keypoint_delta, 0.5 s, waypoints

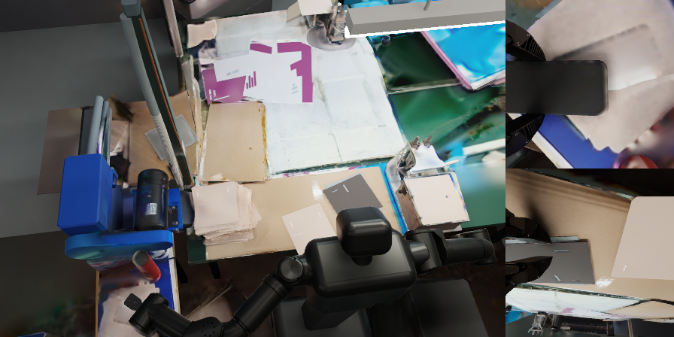R 480 1684 662, -34 62 71, -27 -79 55, 20. L -381 1735 231, -7 100 4, 54 1 84, 76. Camera 1715, 0 88 48, 100 0 0

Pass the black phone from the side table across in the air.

R508486483502503497500495502 L519412456468492511472495548
